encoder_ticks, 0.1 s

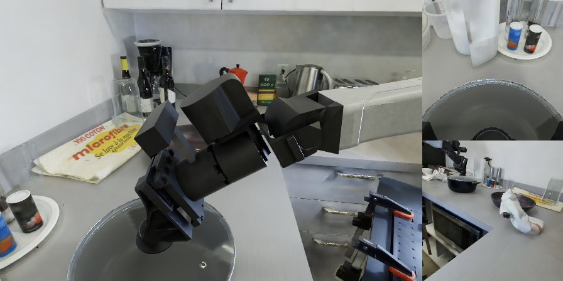R joints 39 130 120 -22 0 0, 484 395 151, 66 53 -54, 63 -78 0, 42. Camera 275 534 419, 54 -71 -45, -79 -61 2
2495,3531,3408,1802,2052,2051,42

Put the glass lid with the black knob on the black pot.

2495,3530,3405,1804,2052,2051,0
